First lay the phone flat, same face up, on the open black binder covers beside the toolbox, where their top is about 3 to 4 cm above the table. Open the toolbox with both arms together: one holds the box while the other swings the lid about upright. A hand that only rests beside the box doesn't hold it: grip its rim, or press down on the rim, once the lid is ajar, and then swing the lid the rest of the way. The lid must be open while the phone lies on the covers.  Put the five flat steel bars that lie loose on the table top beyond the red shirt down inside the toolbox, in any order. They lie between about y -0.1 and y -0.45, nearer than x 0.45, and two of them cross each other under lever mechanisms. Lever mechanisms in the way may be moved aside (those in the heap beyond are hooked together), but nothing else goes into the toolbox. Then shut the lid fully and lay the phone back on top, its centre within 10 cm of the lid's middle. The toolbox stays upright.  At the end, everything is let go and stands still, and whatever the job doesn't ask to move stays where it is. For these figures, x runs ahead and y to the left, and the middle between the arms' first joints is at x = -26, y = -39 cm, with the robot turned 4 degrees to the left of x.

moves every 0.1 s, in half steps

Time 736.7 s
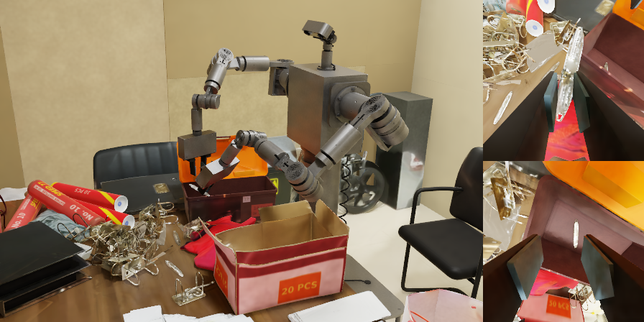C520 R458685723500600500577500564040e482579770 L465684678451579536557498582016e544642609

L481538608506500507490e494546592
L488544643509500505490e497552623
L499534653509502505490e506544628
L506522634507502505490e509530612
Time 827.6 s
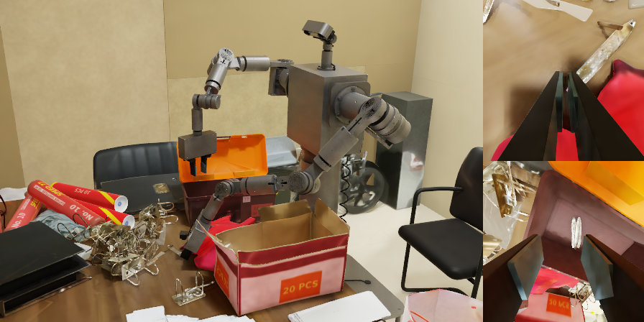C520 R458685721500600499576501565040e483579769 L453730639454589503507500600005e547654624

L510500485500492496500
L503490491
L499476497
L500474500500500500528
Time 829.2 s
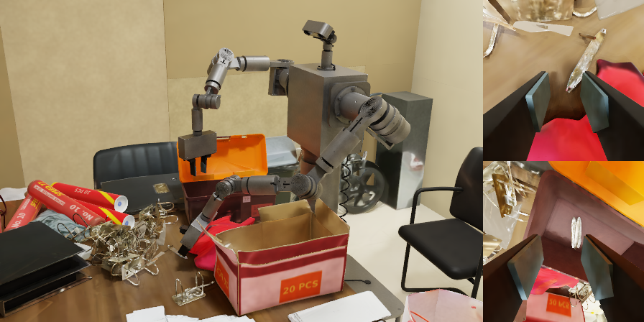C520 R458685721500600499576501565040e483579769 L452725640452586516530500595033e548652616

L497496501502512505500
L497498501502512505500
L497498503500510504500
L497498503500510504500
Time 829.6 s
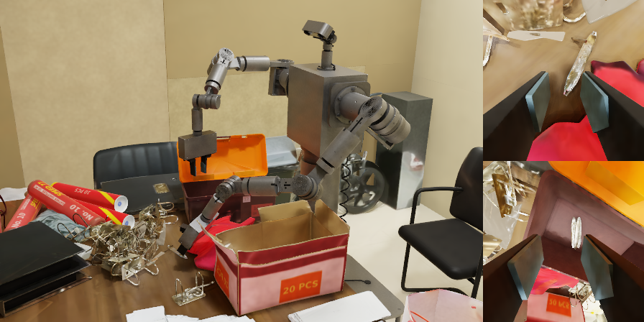C520 R458685721500600499576501565040e483579769 L451724642450584521539500592033e549652614

L497498503502512505500
L497498501502512505500
L497498501502512505500
L497498501502510505500
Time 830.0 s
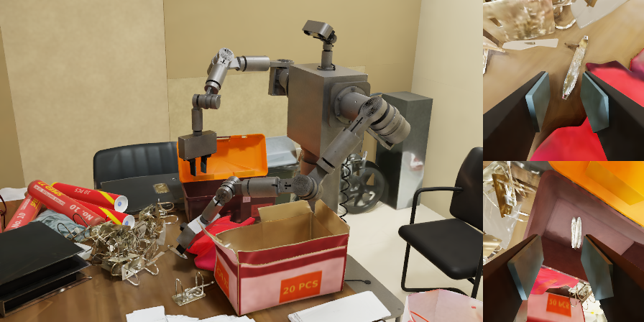C520 R458685721500600499576501565040e483579769 L451723643449582528548500588033e549652613

hold
hold
hold
hold
L497508507503502503500e499498504
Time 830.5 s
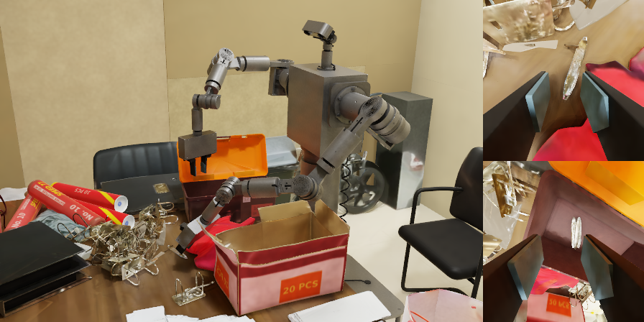C520 R458685721500600499576501565040e483579769 L450723643448580529549500587033e549652612

L490524522507504509500e496500511
L485534522508504514500e494502517
L491526514507502511500e495502513
L497514503e498500506
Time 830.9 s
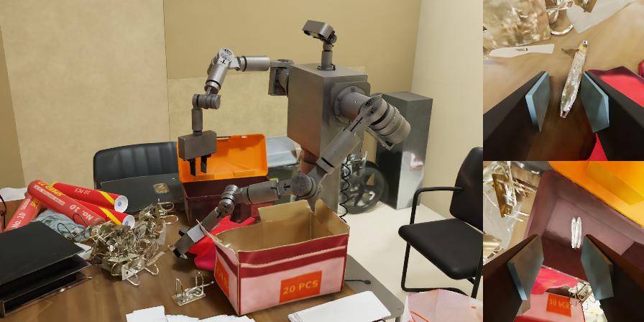C520 R458685721500600499576501565040e483579769 L447728645442575534550499587033e548652614

hold
hold
hold
hold
L501500503
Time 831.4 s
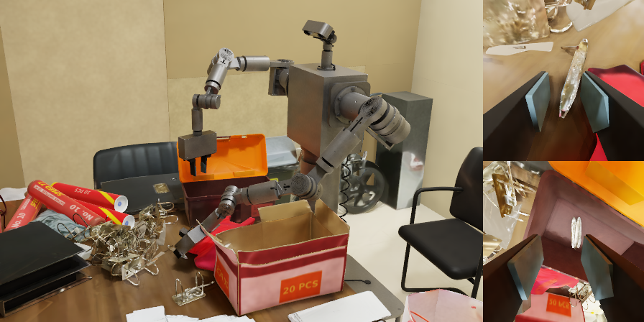C520 R458685721500600499576501565040e483579769 L448729645443575534550499587033e548652614

L500500504
L501502503
L503502503
L501502503
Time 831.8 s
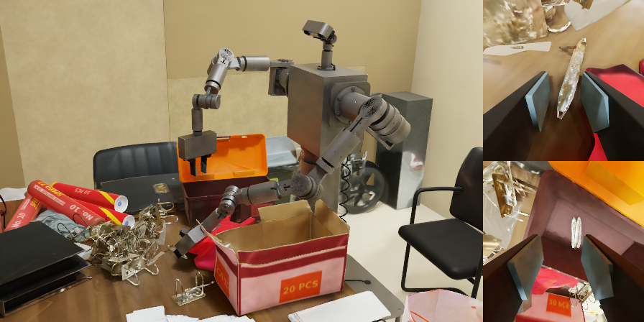C520 R458685721500600499576501565040e483579769 L448729646443575534550499587033e548652615

L499502502
L499502502
Le504508508
L500502500e504508508
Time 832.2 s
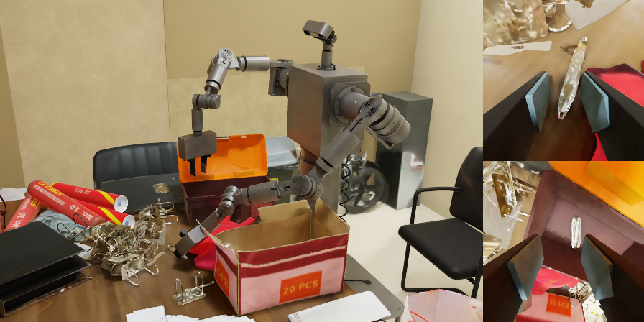C520 R458685721500600499576501565040e483579769 L448729646442575534550500586033e548653615

L500502504
L501502503500500500467
L500500500500500500467
L500500500500500500482
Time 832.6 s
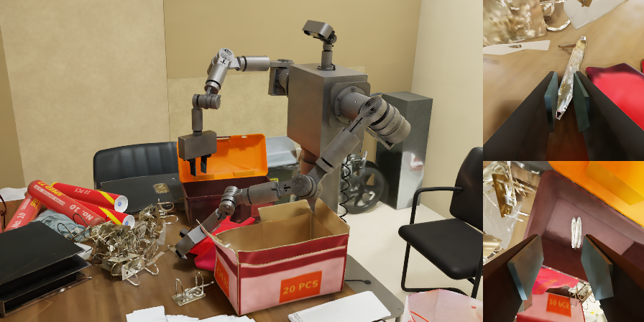C520 R458685721500600499576501565040e483579769 L448730646443575534550500586015e549653616

L499500502500500500486
L500500500500500500486
L500500500500500500486
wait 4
L504496501
L506494502
L504486500
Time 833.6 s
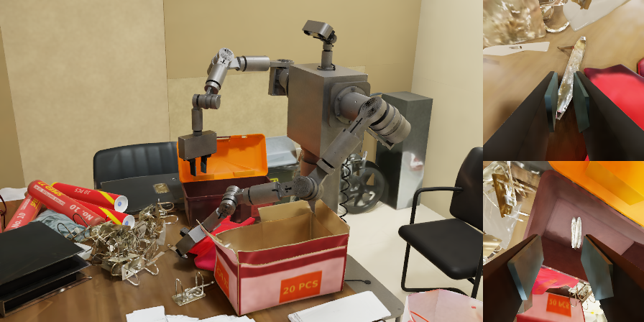C520 R458685721500600499576501565040e483579769 L448728647442574534550499587015e550654615

L502476501
L500474500
L500472500
L500478500
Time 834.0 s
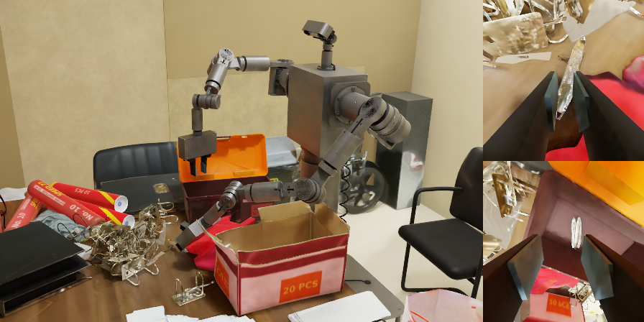C520 R458685721500600499576501565040e483579769 L448723647443575534550499587015e551654612

L499490497
L501498498
L500502500
hold
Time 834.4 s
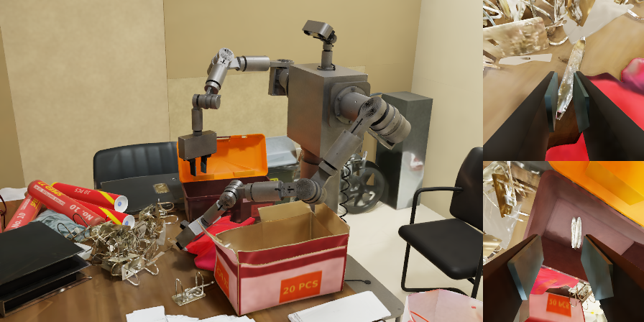C520 R458685721500600499576501565040e483579769 L448722647442575534550499587015e551654611

hold
hold
hold
L498492506e498498499
L494470521e494492498
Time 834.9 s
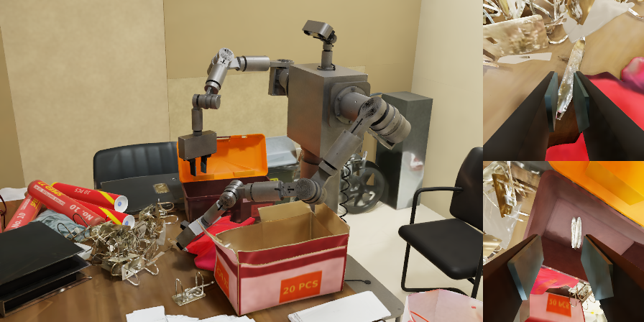C520 R458685721500600499576501565040e483579769 L449722647443575534550499587015e551654611

L492446540500504500490e489484496
L493426553e485478494
L498412563e484474492
L507408569502502501490e482470491
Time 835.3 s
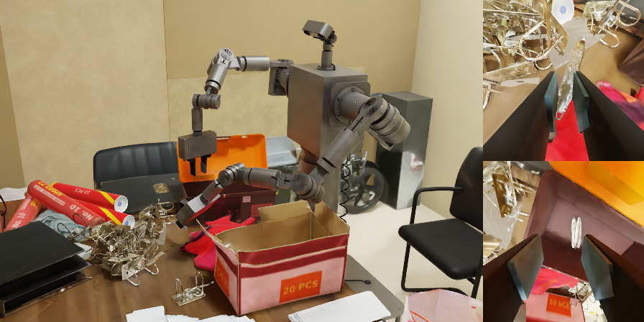C520 R458685721500600499576501565040e483579769 L448705660444575535551498586015e548649610

L515408569e481468493
L521414563e483468494
L527428555e485470494
L526442546499498502490e487474495
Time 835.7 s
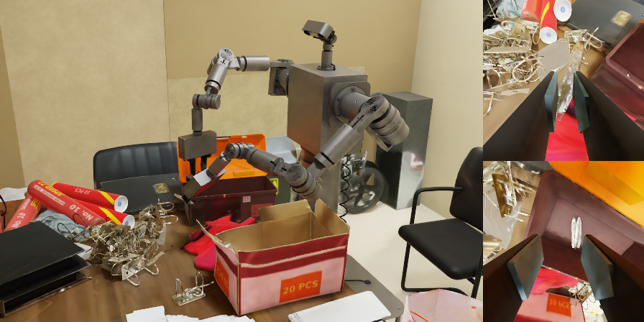C520 R458685721500600499576501565040e483579769 L453688673443574535551498586015e544643609

L522458534e491482497
L515474518e494488498
L506492507e499496497
hold
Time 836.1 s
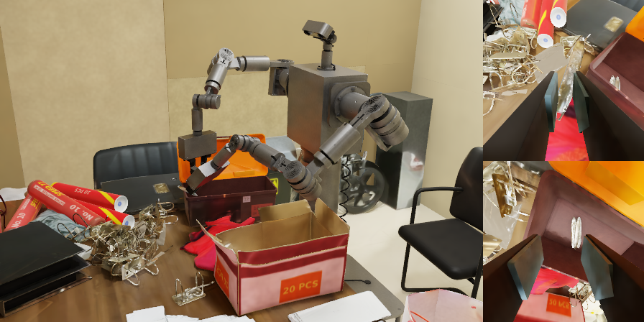C520 R458685721500600499576501565040e483579769 L455683676443574535551499586015e543641610

hold
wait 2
L502510522e499514519
L514532578498502499490e499540566
L530546637e506562615
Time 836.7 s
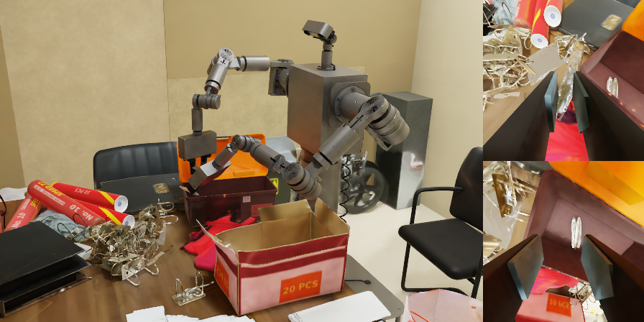C520 R458685721500600499576501565040e483579769 L457687687442574534551501586015e543645618

L541538665502504501490e516564640
L544520653504502501490e522550630
L532506604e519526588
L514500543e506508534
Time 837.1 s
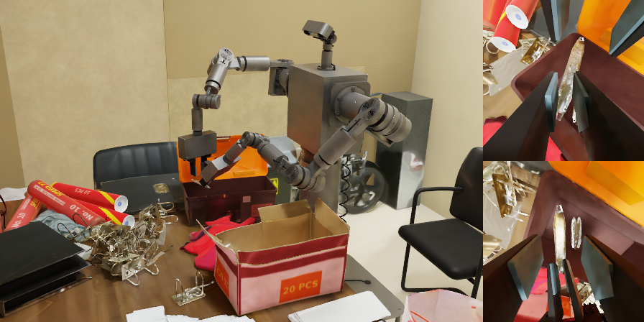C520 R458685721500600499576501565040e483579769 L464691713442574536553500585015e547654641

L503500510
L500500500
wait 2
R499524497e495520496
R500568494501496498500e487554489
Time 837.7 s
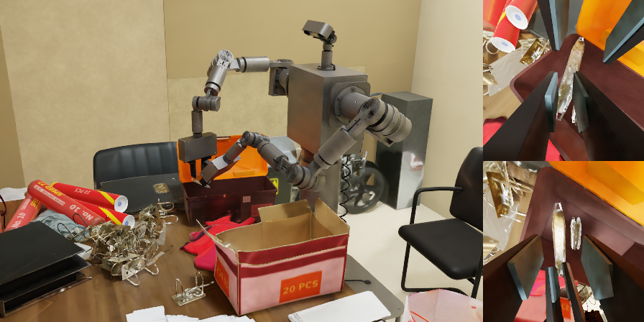C520 R458689722500600500576500565040e482581769 L464691713442574536553500585015e547654642

R504576495e489560489
R504540500e495530496
R500508500
hold
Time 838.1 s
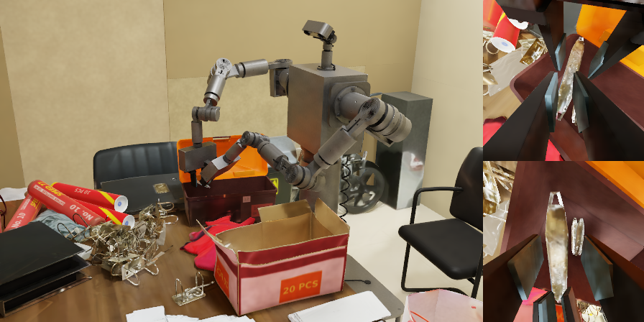C520 R459696721501600500575499566040e481588767 L464691713442574536553500585015e547654642

hold
hold
hold
R500500500500500500460
R500500500500500500460
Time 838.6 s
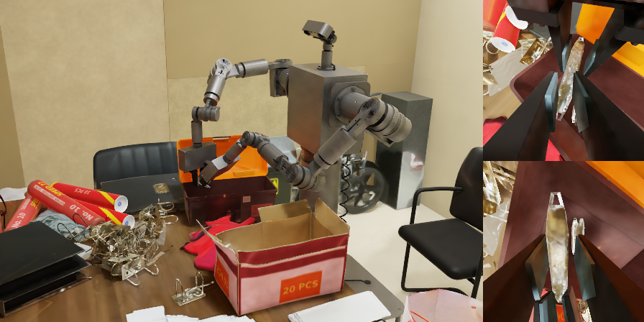C520 R458696721501600500575499566019e481588767 L464691714442574536553500585015e547654642

R502500501500500500476
R500500500500500500487
R498500499500500500487
R502500501500500500487
L500500500502500501519
L500500500502500501519
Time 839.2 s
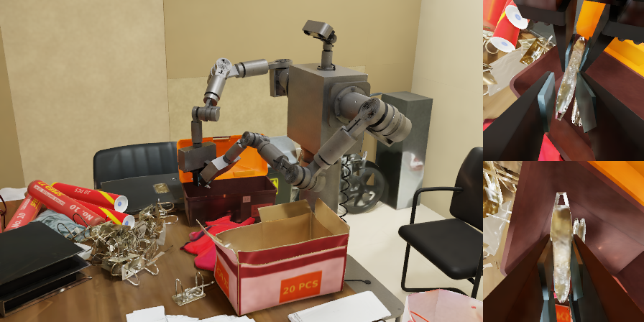C520 R458696721500600500576500566014e481588767 L464691713442573536553500585027e547655641

L500500500500500500511
hold
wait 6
L502496484499500497500e495494485
L506482445496500494500e483480447
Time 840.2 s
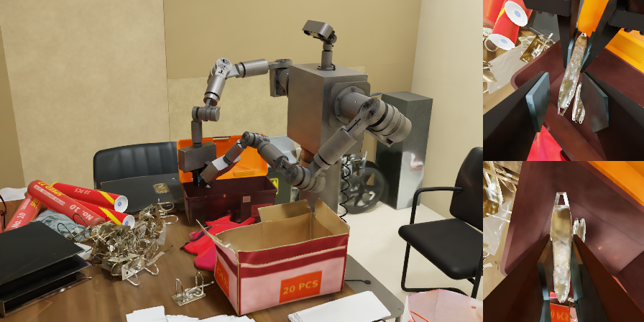C520 R458696721500600500575500566014e481588767 L465691710444575535553499585033e546653638

L514464405493502489500e475460407
L524450383490504488500e473442388
L530446392489506489500e481438395
L522462429492504493500e489454432
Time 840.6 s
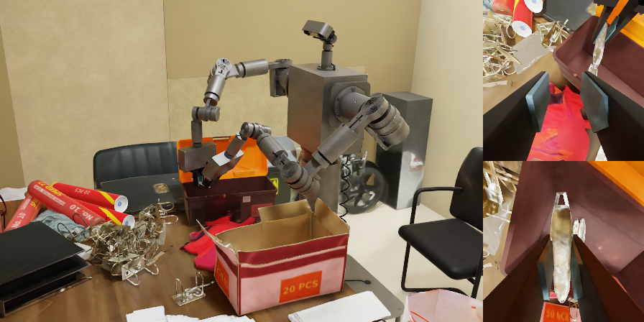C520 R458696721500600500575500566014e481588767 L471681689452582532555499584033e542644619

L507484470e495480473
L500496496
hold
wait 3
R501516503e497508501
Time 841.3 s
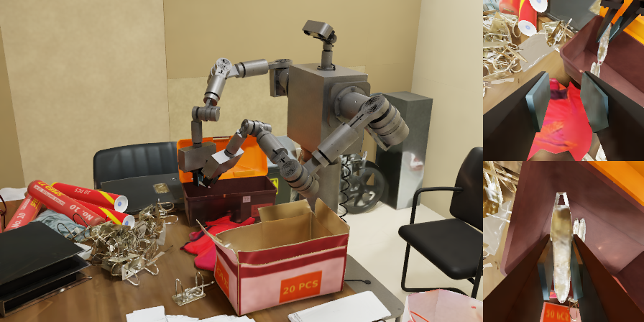C520 R458697721500600500575500566014e480590767 L471680686452582531555500584033e541642616

R509554510501500503490e491536501
R525594518503500503490e486564503
R547620517e486586503
R562622510501496498490e490592505
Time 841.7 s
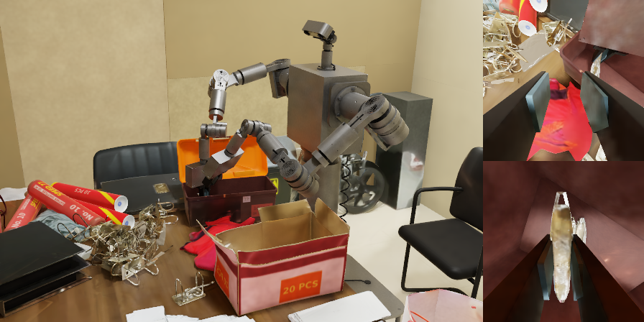C520 R465717723498600501575501567014e479601768 L471680686452582531555500584033e541642616

R566602505498496495490e495580507
R551562502498498495490e498550506
R521524501e499520502
R504506501
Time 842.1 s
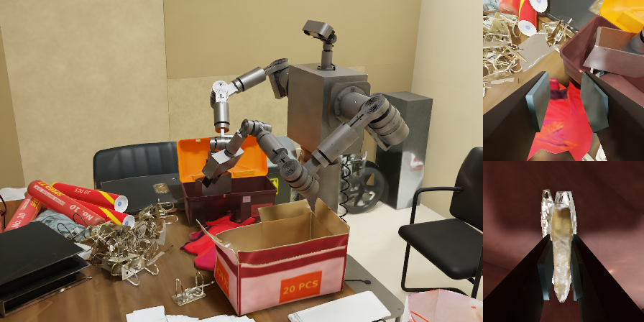C520 R473728724501600500574500568014e478612769 L471680686452582531555500584033e541642616

hold
hold
hold
R500500500500500500540
R500500500500500500540
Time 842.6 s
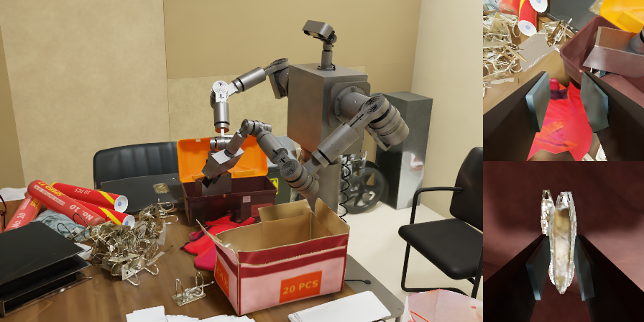C520 R473728724501600500574500568033e478612769 L471680686452582531555500584033e541642616

R500500500500500500540
R500500500500500500539
R500500500500500500522
R500500500500500500506
